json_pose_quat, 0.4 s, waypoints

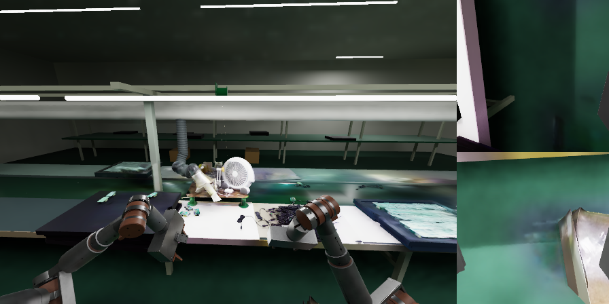R 634 -214 183, 53 -6 -85, -11 -99 0, 72. L 625 190 179, 35 -26 -90, -92 6 -37, 72. Base. Camera 132 2 692, 97 1 -25, 1 -100 0
{"right": {"position": [0.634, -0.214, 0.183], "rotation": [0.015, 0.959, -0.052, 0.277], "gripper": 0.072}, "left": {"position": [0.625, 0.190, 0.179], "rotation": [0.043, -0.648, 0.728, -0.219], "gripper": 0.072}, "base": [0.000, 0.000, 0.000]}

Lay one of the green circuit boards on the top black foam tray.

{"base": [0.020, -0.002, 0.005]}
